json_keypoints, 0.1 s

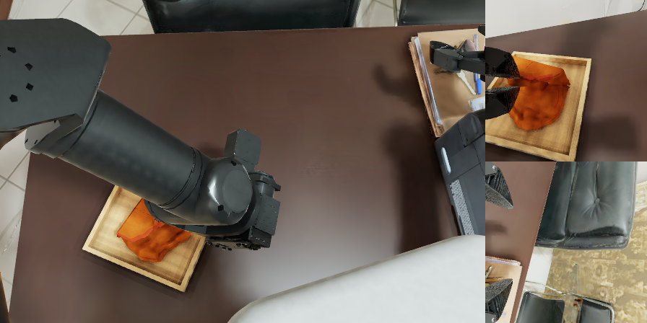R 595 -327 196, 77 24 -59, 30 -96 0, 92. L 305 194 88, 16 59 -79, -21 -76 -61, 9. Camera 146 64 831, 33 -1 -94, -4 -100 0
{"right": {"points": [502.4, -355.6, 266.9, 578.5, -273.0, 196.6, 611.7, -380.4, 196.3]}, "left": {"points": [285.9, 123.1, 182.7, 302.4, 183.1, 79.0, 308.5, 205.4, 97.1]}}

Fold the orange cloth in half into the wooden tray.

{"left": {"points": [284.7, 121.6, 181.5, 302.0, 185.0, 80.6, 306.2, 200.2, 92.9]}}
